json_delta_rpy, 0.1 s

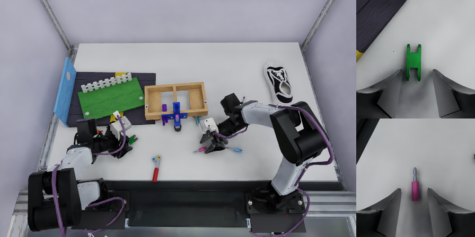R 205 -68 35, -32 80 -51, 93 37 -1, 42. L 223 236 25, 51 -63 -58, -76 -65 4, 48. Camera -181 12 955, 48 2 -88, 1 -100 -2

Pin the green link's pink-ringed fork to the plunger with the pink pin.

{"right": {"position": {"x": -0.2, "y": 0.1, "z": -2.7}, "grip": 0.48}, "left": {"position": {"x": -0.6, "y": 0.0, "z": -3.5}, "rotation": {"roll": -0.1, "pitch": 0.2, "yaw": 0.0}}}
